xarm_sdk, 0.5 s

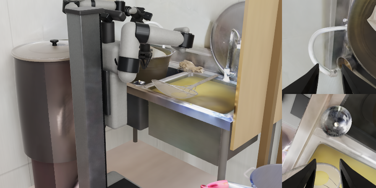R 311 86 402, -1 0 -100, 86 50 0, 35. L 528 302 597, 81 7 -58, -58 -5 -82, 33. Camera -1024 -1238 954, 66 67 -36, 71 -70 0
right.set_servo_cartesian([311.4, 85.7, 402.4, -179.8, -0.2, 120.3])
right.set_gripper_position(333)
left.set_servo_cartesian([528.0, 302.2, 597.1, -125.3, 0.1, -85.3])
left.set_gripper_position(314)

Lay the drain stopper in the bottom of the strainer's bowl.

right.set_servo_cartesian([311.7, 101.5, 379.4, -180.4, -0.2, 119.8])
left.set_servo_cartesian([528.0, 302.1, 597.0, -125.3, 0.1, -85.3])
left.set_gripper_position(321)
